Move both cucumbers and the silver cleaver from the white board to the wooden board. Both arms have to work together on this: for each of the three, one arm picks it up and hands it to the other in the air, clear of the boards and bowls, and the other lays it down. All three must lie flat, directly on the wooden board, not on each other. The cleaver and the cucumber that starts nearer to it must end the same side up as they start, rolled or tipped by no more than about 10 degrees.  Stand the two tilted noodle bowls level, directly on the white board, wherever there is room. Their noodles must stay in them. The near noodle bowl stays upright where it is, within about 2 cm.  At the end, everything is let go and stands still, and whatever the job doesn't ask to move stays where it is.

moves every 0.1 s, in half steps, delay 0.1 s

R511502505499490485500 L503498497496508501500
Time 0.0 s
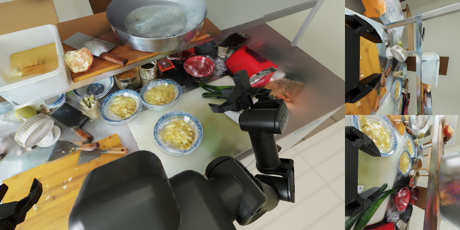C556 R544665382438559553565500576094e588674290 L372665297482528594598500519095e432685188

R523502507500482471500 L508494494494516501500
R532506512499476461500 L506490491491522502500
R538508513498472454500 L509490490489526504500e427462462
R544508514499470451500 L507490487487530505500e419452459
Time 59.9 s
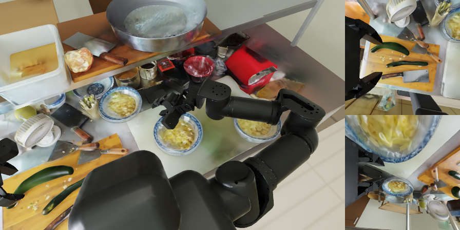C556 R479680378440574531435433534039e595626325 L378659287510599508559501419089e369597200

R405522521500508502500
R427516516498506501500e433526542
R464506512e466506523
R487498503
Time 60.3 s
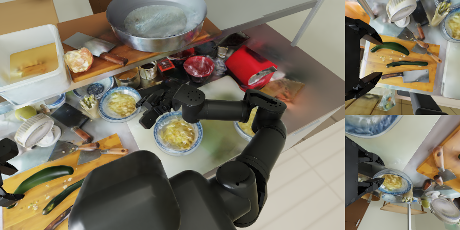C556 R461684382441574534437432538039e580636336 L378659287510599508559501419089e369597200

R501498504
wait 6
R488516509502500500500
R474532516504500499500
R472540516502500499493
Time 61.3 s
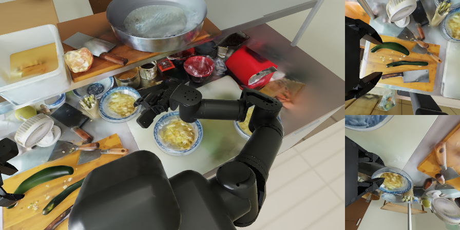C556 R459685384441573535437432537039e577637337 L378659287510599508559501419089e369597200

R475538513500500500493
R478536515498500500491
R477538511498500500494
R486524507500500500467
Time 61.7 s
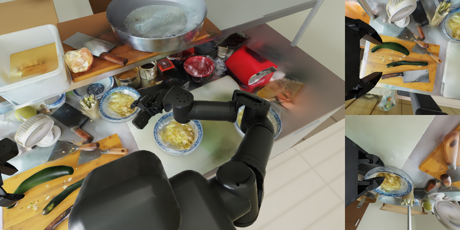C556 R453692387441573535437432537032e572641339 L378659287510599508559501419089e369597200

R496512499500500500469
R500504500500500500479
R500504498500500500493
R500502498500500500493
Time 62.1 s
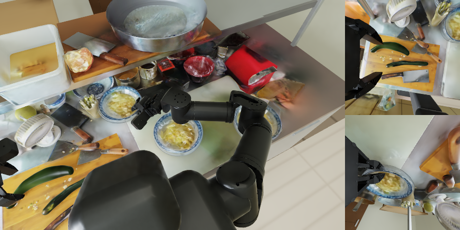C556 R452694388441573535437432537008e570642340 L378659287510599508559501419089e369597200

R500502498500500500493
hold
R507482497
R515464495
R528440502499502498493
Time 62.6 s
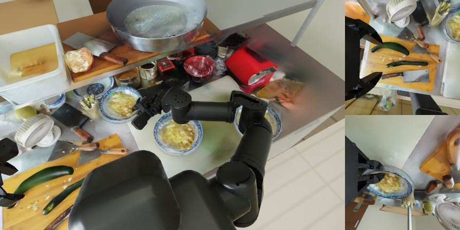C556 R454694387442574535437433538008e571641340 L378659287510599508559501419089e369597200

R533420510501504496493
R549416518503506497493
R563422521502508499493
R589442525504512499493
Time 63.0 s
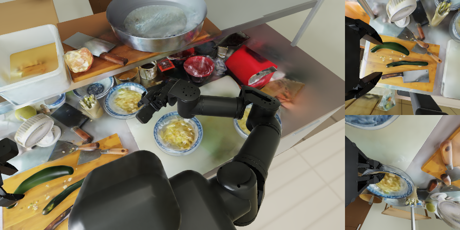C556 R464684388448578534435437542008e578635337 L378659287510599508559501419089e369597200

R601458525504514501493
R610474523503518503493
R610482521503518503493
R611484515504518501493
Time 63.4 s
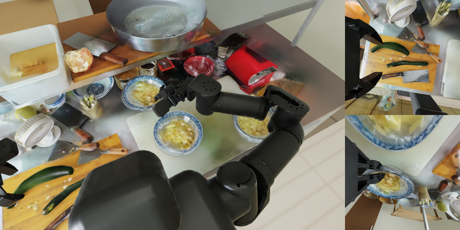C556 R486679392452578540440438550008e592627328 L378659287510599508559501419089e369597200

R613486510504518501493
R609488500503518503493
R604490493504518501493
R600494484502516500493
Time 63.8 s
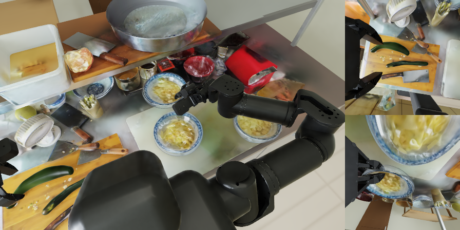C556 R509678393458578547448437557008e604617314 L378659287510599508559501419089e369597200

R597496479502516500493
R596498475502516500493e530470413
R594502468502516500493e527478410
R590498467503516503493
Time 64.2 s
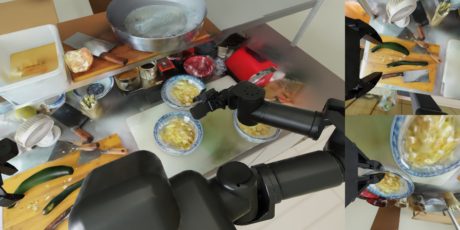C556 R531680388465578551455438564008e610608297 L378659287510599508559501419089e369597200

R592496468504518501493
R583500468502516500493
R572502472502514500493
R541516483501508502493
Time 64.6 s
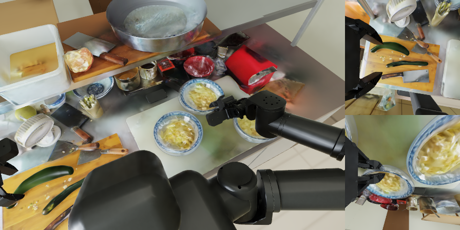C556 R549681381471578556463437568008e613603282 L378659287510599508559501419089e369597200

R516530493e502510492
R500528500e503516507
R499518506
R498504510
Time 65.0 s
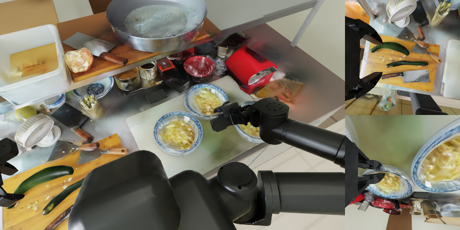C556 R553687379472578556465438570008e613603278 L378659287510599508559501419089e369597200

R499498506
R501496504
R501496504
R501496504
R499496504
R499496504
R499496504
R500496502
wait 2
R500498502502500500527
R500498502502500500527
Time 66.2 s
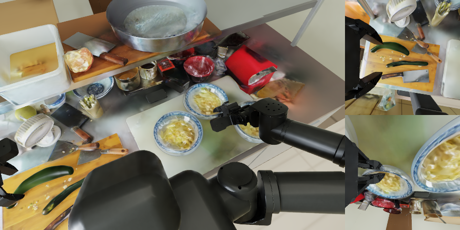C556 R553687380472577557465436569009e613603279 L378659287510599508559501419089e369597200

R500502498500500500522
R499504496498500500509
R499504496
R499504498
